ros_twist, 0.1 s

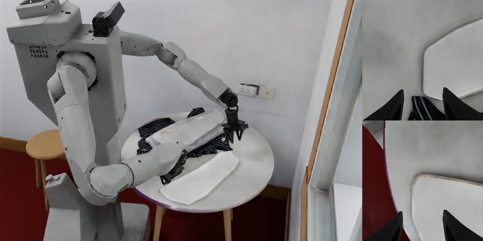R 358 -153 97, -27 21 -94, 61 79 0, 45. L 670 164 108, 21 -28 -94, -83 -56 -1, 44. Camera 554 -1477 1336, -8 82 -56, 100 10 0

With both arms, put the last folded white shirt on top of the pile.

right_twist: {linear: {x: 0.025, y: -0.052, z: -0.052}, angular: {x: -0.01, y: 0.04, z: -0.03}}
right_gripper: {position: 0.045}
left_twist: {linear: {x: 0.018, y: -0.051, z: -0.049}, angular: {x: 0.04, y: -0.07, z: 0.03}}
left_gripper: {position: 0.045}
